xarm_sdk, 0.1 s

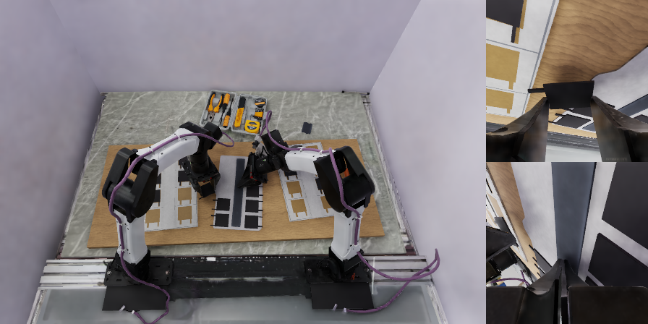R 292 -7 32, 3 74 -67, -2 -67 -74, 0. L 265 110 52, -6 2 -100, 46 -89 -5, 44. Camera -164 10 964, 50 -2 -86, -1 -100 2
right.set_servo_cartesian([292.0, -7.1, 32.2, -131.9, -0.3, -2.0])
right.set_gripper_position(0)
left.set_servo_cartesian([265.4, 110.0, 51.6, -177.4, 2.6, 27.3])
left.set_gripper_position(420)

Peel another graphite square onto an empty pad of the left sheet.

right.set_servo_cartesian([292.8, -11.8, 24.7, -133.9, -0.5, -2.5])
left.set_servo_cartesian([268.2, 137.9, 71.3, -180.2, 0.4, 42.3])
left.set_gripper_position(318)
